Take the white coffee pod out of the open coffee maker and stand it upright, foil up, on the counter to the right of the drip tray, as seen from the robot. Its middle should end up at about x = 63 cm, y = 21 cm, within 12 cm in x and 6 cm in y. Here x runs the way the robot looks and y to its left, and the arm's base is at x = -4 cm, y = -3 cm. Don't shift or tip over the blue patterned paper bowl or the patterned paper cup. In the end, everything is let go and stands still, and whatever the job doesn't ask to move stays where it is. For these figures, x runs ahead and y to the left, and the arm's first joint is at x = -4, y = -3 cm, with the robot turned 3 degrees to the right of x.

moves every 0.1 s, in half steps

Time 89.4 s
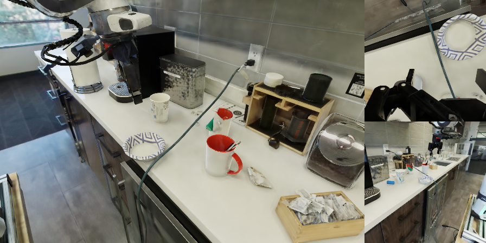C532 R468566381518598497464510593088e353481323

R488494524
R477486546
R465480571502498500500
R459474582
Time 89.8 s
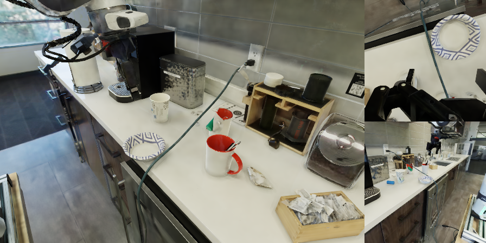C532 R465565388519598498462510592088e353481324

R457468586504498499500
R459466582504498499500
R459466582504498497500
R458466580504496497500
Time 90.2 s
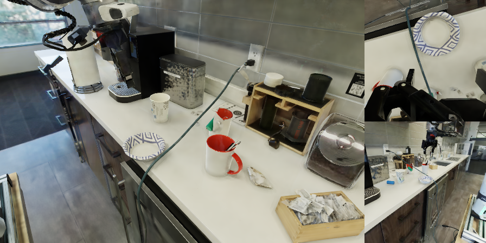C532 R459562400522598500459509591088e352481324

R456466580504496497500
R456468580506494499500
R459468582506494499500
R461468581508494497500
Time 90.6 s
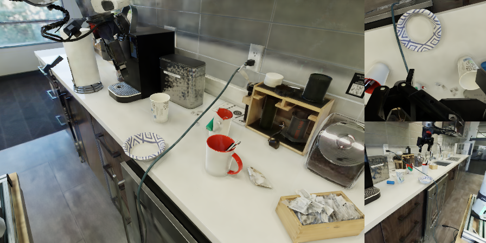C532 R452558412524597504455507589088e352481325

R461468585508492497500
R464470587509492494500
R464470591509490494500
R466472593511490494500
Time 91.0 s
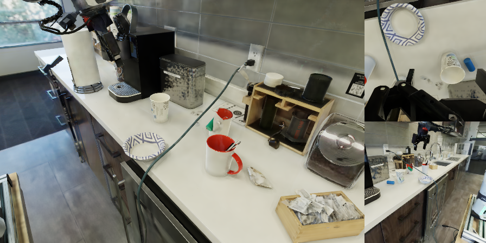C532 R446554424527596509450506587088e351481326

R467472595511490494466
R467472595511490494466
R467472595511488494469
R467472595511488494480
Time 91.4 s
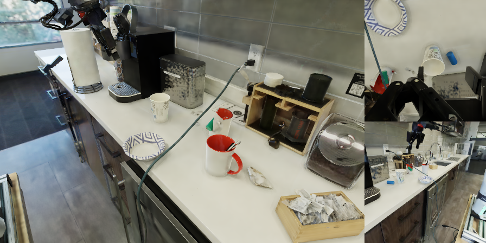C532 R440551436530594515444504583059e352481327

R467472595511488494490
R467472595511488494500
R469472596511488492500
R469474596511488492500
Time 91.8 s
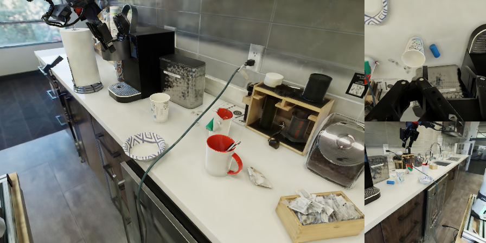C532 R433548449531592522438502579053e354481330

R471474596511490492500
R471474596511490490500
R473476598511490490500
R471476598509490492500
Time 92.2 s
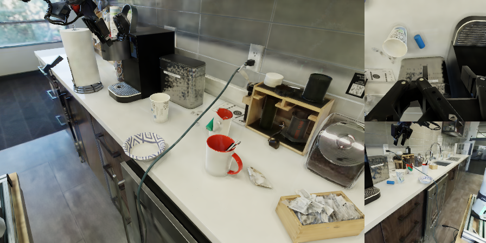C532 R427545462533590529433501575053e356481333

R472476600509490492500
R474476600509490492500
R474478602509490492500
R474480602509492494500
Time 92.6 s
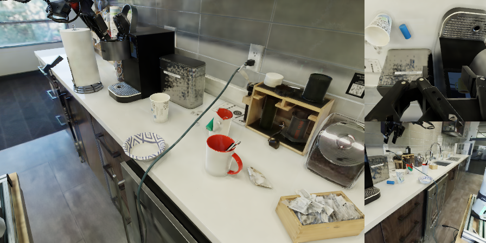C532 R422543474535587534429501570053e360481339

R472482604507492495500
R473482606507494495500
R473482608508494497500
R475484607506494497500
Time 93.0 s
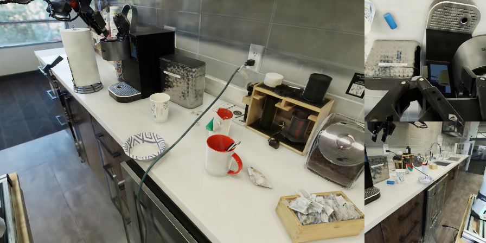C532 R417541487536585538426501567053e365482346

R477486607506496499500
R477490605
R479494605
R478496603
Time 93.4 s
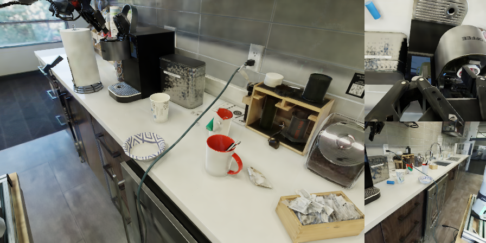C532 R412541501536584541424500565053e372485355

R488494577
R492496572
R496496565
R496496561
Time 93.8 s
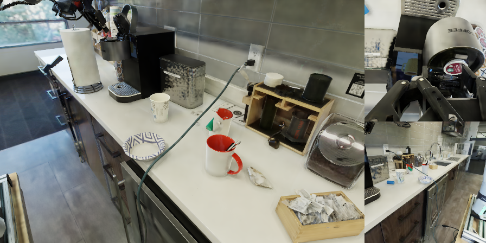C532 R410542511535584541424499565053e376490364

R496496551
R497498545
R500498538
R501498532
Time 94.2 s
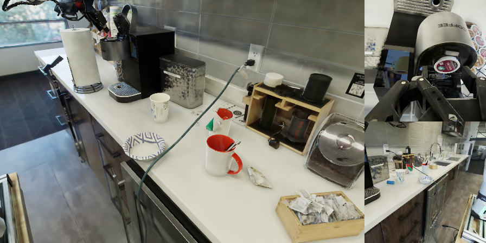C532 R408543516534584541424499565053e379493369

R503496528
R504496526
R504496526
R504496526
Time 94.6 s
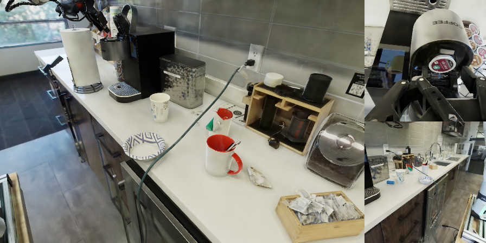C532 R408544520534584542424499565053e379495372

R505496519
R507494515
R508492509
R509490505
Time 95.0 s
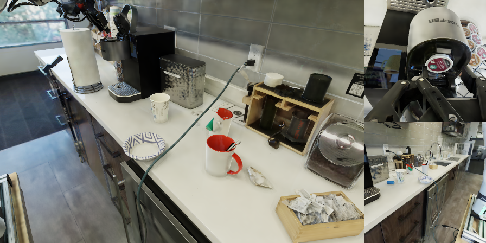C532 R407544521534584542424498565053e380497374

R509490503
R507490503
R505492503
R503496504
